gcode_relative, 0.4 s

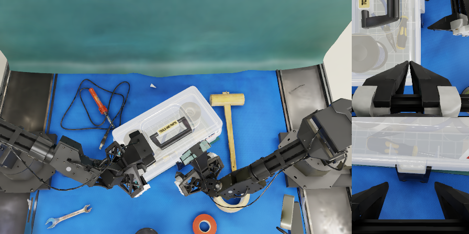R -30 -58 51, 50 41 -76, 59 -81 -4, 65. L -54 73 158, 30 -48 -82, -86 -52 -2, 0. Camera -282 2 1018, 40 -2 -91, -2 -100 2

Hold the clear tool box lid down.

T1 G91 G1 X7.1 Y6.6 Z-11.3 A-1.0 B-0.5 C-1.2 S66.0
T2 G91 G1 X0.0 Y0.0 Z0.4
